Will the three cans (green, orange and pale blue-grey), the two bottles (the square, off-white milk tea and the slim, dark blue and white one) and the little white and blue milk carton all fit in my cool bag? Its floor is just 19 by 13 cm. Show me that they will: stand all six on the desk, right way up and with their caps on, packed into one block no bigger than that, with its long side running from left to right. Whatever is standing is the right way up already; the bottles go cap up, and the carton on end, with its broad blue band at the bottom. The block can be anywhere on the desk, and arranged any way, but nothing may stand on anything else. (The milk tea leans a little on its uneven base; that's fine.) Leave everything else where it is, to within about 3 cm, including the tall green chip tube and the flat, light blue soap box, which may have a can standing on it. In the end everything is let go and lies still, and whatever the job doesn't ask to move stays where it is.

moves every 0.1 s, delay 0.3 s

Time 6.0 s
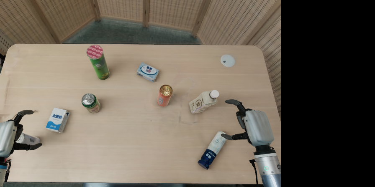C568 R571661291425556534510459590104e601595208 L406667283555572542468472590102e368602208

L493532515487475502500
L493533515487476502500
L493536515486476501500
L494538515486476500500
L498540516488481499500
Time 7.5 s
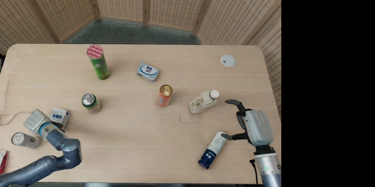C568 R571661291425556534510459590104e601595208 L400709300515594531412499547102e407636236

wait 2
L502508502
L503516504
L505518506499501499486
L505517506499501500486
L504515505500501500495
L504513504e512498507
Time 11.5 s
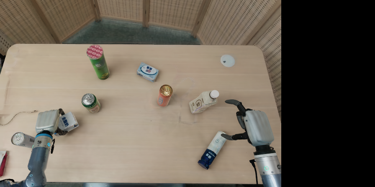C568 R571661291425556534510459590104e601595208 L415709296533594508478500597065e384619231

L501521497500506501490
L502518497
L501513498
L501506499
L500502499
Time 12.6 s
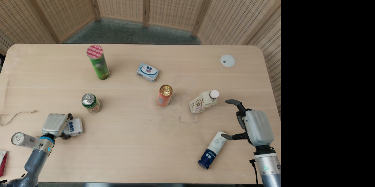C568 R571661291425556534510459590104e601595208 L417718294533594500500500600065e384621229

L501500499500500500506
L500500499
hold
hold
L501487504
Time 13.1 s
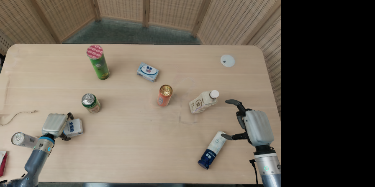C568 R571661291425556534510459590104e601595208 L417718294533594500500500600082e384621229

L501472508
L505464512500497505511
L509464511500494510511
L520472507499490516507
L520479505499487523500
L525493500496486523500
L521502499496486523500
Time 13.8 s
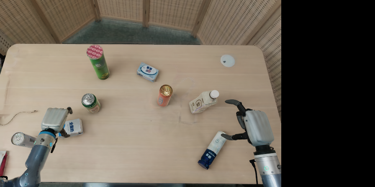C568 R571661291425556534510459590104e601595208 L420705297520598501495500600089e386614236

L512515499497491515500
L505525498498496506500
L497516499499498503500
L502505499
L501500502
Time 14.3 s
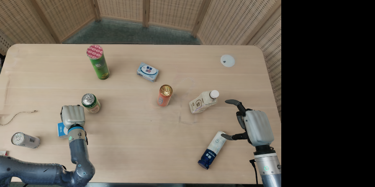C568 R571661291425556534510459590104e601595208 L428706298485599496476500597090e412625248

hold
hold
L502500501
hold
hold
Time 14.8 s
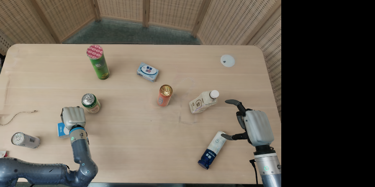C568 R571661291425556534510459590104e601595208 L427708297483598495475500597090e415627247

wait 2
L499508499
L497515499
L496519497500500500492
L495519497500500500492
L496517497
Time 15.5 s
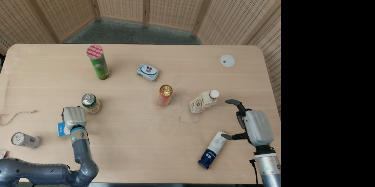C568 R571661291425556534510459590104e601595208 L428710298483598496475500597090e415628246

L496514498
L498508499500500500460
L499503499500500500460
L499501499500500500460
L498500499500500501460
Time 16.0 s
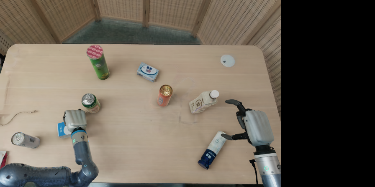C568 R571661291425556534510459590104e601595208 L426718297483599496476499597075e417632244

L498500499500499500460e502498503
L499500499500499500460
L499493500
L499486500
L499478502
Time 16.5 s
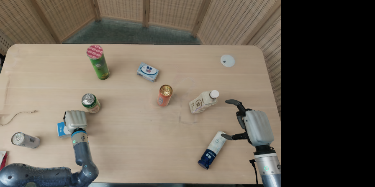C568 R571661291425556534510459590104e601595208 L426719297483599497476499597061e417632244

L498473504
L499477504
L499482503
L499490502
L499495503
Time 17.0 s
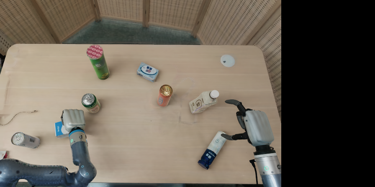C568 R571661291425556534510459590104e601595208 L426711296483598495476500597061e415628246

L499497502
L500497502
L499497502
L499497502
L500498502
L500499501
hold
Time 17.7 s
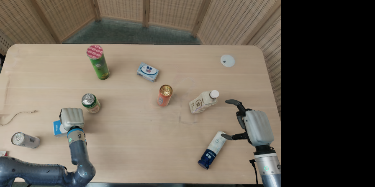C568 R571661291425556534510459590104e601595208 L426708296483598496476500597061e413626248

hold
hold
R499505496498499495480 L503498499501501495490
R498510491496497490480 L507496498502502490490
R497515485495495485493 L511495496503503484490
R496519481494494481500 L515494495505504479490
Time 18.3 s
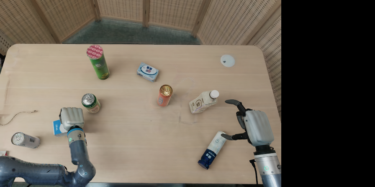C568 R571662291425558533509459591099e601595208 L426707297485599497476500597061e412625247

R495521479494493479500 L515493494505504477490
R495521480495492479500 L515493494504504477490
R494521480497491479500 L516493494504505477490
R494521480498491478500 L517493494504505477490
R494521479500491479500 L517494493504505477490
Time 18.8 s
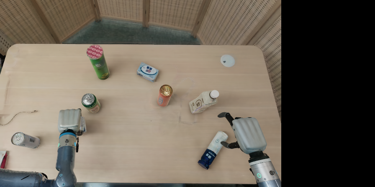C568 R570671282447582521487468594085e602591208 L433704295520598505480500598061e399622243

R493521479500491480500 L518494493504505476490
R494521479502491480500 L517494492503506477490
R493520480503490480500 L516494493503506478490
R494521480504490481500 L517494493502505477490
R495521481505490481500 L517495492502505477490
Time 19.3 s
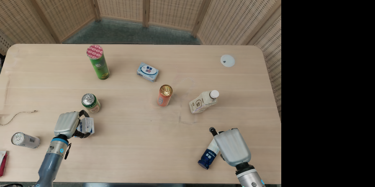C568 R568681272483597515460479589085e602594208 L443700293562578509486500599061e386620233

R495521480506489481500 L519495492502505477490
R494520480507489482500 L519496491502506478490
R496522482509488482500 L518501492502505480490
R497524483510488483500 L516506493502504482490
R501529490509490486500 L512513495501503488490
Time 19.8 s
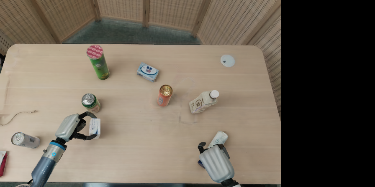C568 R566691263517595525437491577085e600606204 L451695290590542506493500600061e383624225

R504534497507491488500 L507520497501502495490
R506529504504495493500 L504512498
R506522506502498498500 L503503498
R503510505 L502498500
R500502502 L502499500
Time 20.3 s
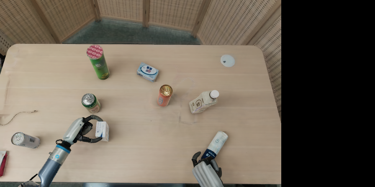C568 R567706258535583542423500564085e595621199 L456701288598521502498500600061e391634223

hold
hold
hold
hold
hold
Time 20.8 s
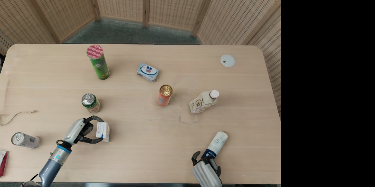C568 R568710259536582544422500563085e592626199 L456701288598520502498500600061e392635223

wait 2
R503507504 L500502500500500499490
R506514507 L499505500500500498490
R506516509500499499489 L499507499
R506515509500499499489 L500507499
R505513508 L501503499500500500523
R503511506 L500501499500500500523
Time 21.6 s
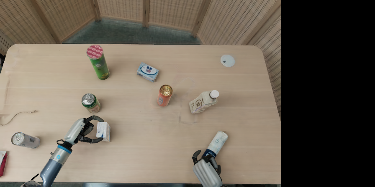C568 R570713261536582544422500563081e589629200 L456702288598518502498500600061e394636223

R501506504501500500460 L500501499500500500518
R499502501501500500460 L499503498499500501505
R499500500500500500460 L499504498
R500500500500500500460 L499503499
R500500500500500500460 L498502500
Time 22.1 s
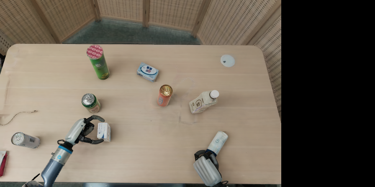C568 R572718264536582545422500562047e585634200 L457702288598517502498499600071e395637222

L491498500
L483494499
L478490499
L477488499
R500493500 L480490499
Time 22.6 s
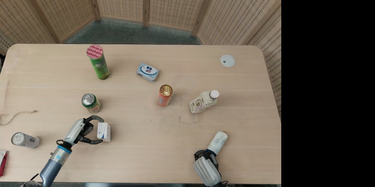C568 R572718264536582545422500562047e585634200 L455702288598518502498500600072e393636223

R500486500 L485493498
R501478501 L493496498
R502475501 L498498499
R502479501
R502484501
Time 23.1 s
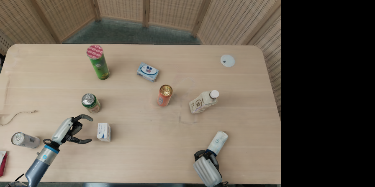C568 R571715264536582545422501562047e588631201 L445698288598518502498500600072e388631222

R501492501
R501497501
hold
hold
R501499501
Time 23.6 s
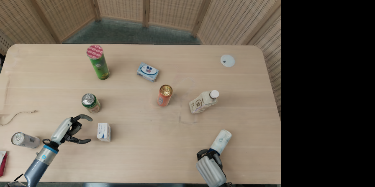C568 R572707264536582544422500562047e593623202 L445697288598518502498500600072e387630222

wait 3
R490494504498501502490 L495491499502500502515
R480490507496503504490 L489483497503499504515
R465487512493504508490 L481471497505498506508
R457487515490504510490 L476462496506497508500
R450486518488504513490 L473456497507496509500
R449487519486504514490 L473456496507496510500
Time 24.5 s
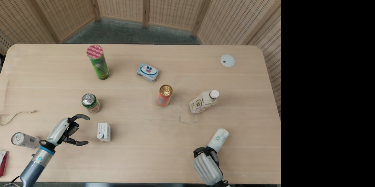C568 R566705266534585540424500565047e595620205 L442693286597523503498497600083e383625222

R448487520485504515490 L475458496506496509500
R447488520486504516490 L477461496506496508500
R447489520486504516490 L483472497504497506500
R447490520485503516490 L488480499503498504500
R446490521485503517490 L494490500
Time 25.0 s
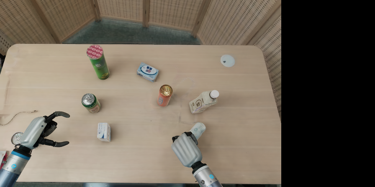C568 R542698276515598517430498571047e594612217 L430672284591539512494484599083e371607217

R446491521485503518490 L498496501
R446491521486503518490
R448492522486503517490
R448492522486503518490
R448492522487503518490
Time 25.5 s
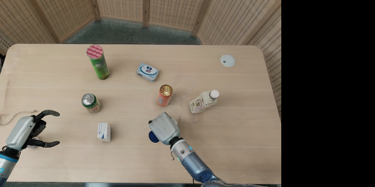C568 R516694287483598490437497577047e586609233 L425665283589544515493480598083e369599215

R449493522487503518490
R449493522487503518490
R450494523487503518490
R450495524487503518490
R457502515489503513490
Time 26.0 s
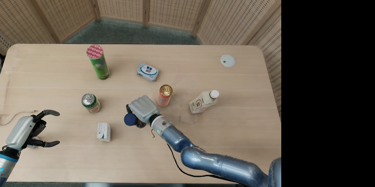C568 R490689299451582470444497583047e574612242 L425665283589543516493480598083e369599215

R462508506491502509490
R470510497495500505490
R477509491498500502490
R488505493
R496502497
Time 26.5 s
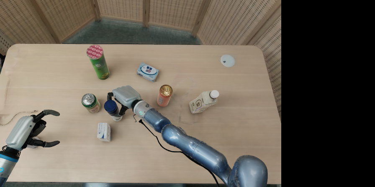C568 R469689308432561460449500586047e560624244 L426665283589543516493480598083e369599215

hold
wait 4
R496502497499500501490
R493504495498500502490
R491505493
R492505494499500502490
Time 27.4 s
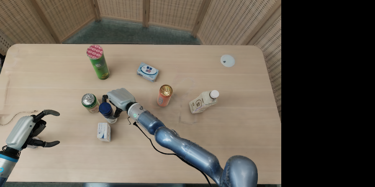C568 R464691307431560460449500586047e556627243 L426665283589543516493480598083e369599215

R495506496 L503502505499502506496
R497506498 L506505511497505512500
R499504500499500500523 L511505518497509518500
R500501500499500500523 L512507522497511523500
R500500500500500500518 L514507523499512524500
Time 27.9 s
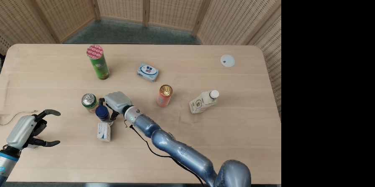C568 R461694304430557458449500586047e553631241 L426666284586549513496481598083e369597217

R501501500501500500506 L514508523500512524500
R512496503 L515508523501512524500
R522491506 L515507523502512524500
R533487510501501500530 L516507522503512523500
R536485508501502500530 L515508522505513523500
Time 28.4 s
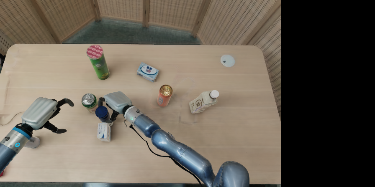C568 R461694304429557458449500586057e554631240 L432670295557582498523486596083e376585231

R544482501503506500515e542484491 L513510522506513523500
R552479496506508501500 L514510521507513522500
R558479492507511502500 L514510521509513521500
R560477491508512501500e547488464 L513511521510514521500
R559476490507512501500e542486461 L510521520510512519500
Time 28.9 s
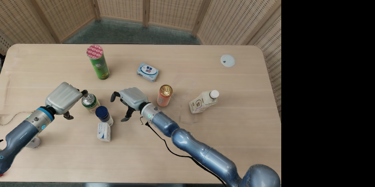C568 R478686306427558464453497588084e569626237 L439674307515599499550493586083e388580244

R560478491509511499500 L507529521510511516500
R557478491508511500500 L502532513505507509500
R555477491507511500500 L499527509502503504500
R543483493506508500500 L497516503
R530488495504506499500 L498507499
